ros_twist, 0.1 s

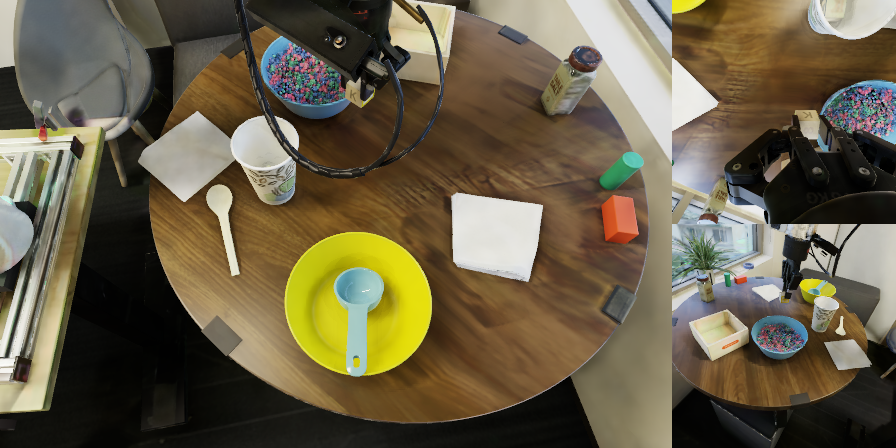R 663 52 137, 6 8 -100, -72 69 2, 29. Camera 604 -373 563, 3 45 -89, 100 -7 0

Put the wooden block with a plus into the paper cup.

twist: {linear: {x: -0.125, y: -0.063, z: 0.055}, angular: {x: -0.04, y: 0.06, z: 0.01}}
gripper: {position: 0.000}
